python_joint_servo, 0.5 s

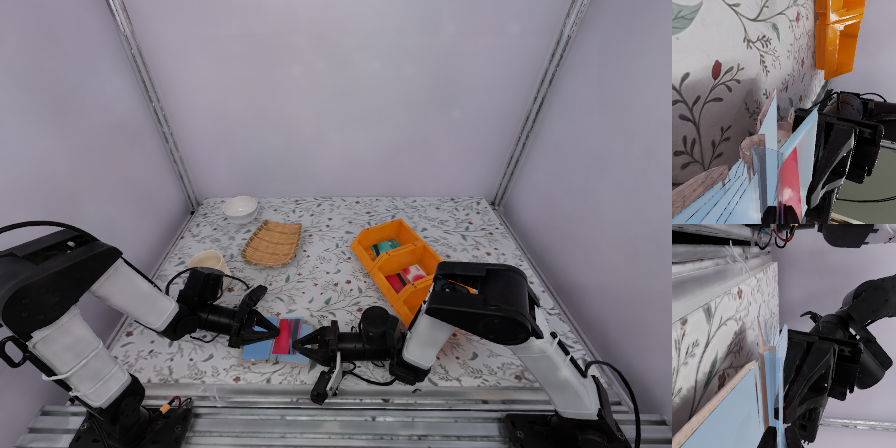R joints 67 134 50 78 -20 -91, 148 103 58, 4 99 -11, 1 11 99, 3. L joints -23 95 17 31 61 -48, 181 163 55, -4 -94 -35, -1 -35 94, 3. Camera -169 8 666, 77 2 -64, 2 -100 -1
right.servo_j([1.171, 2.344, 0.877, 1.353, -0.357, -1.589])
right.gripper.move(0.003)
left.servo_j([-0.394, 1.657, 0.297, 0.547, 1.069, -0.843])
left.gripper.move(0.003)

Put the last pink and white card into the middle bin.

right.servo_j([1.173, 2.339, 0.864, 1.378, -0.350, -1.583])
right.gripper.move(0.000)
left.servo_j([-0.366, 1.638, 0.304, 0.451, 1.094, -0.780])
left.gripper.move(0.018)
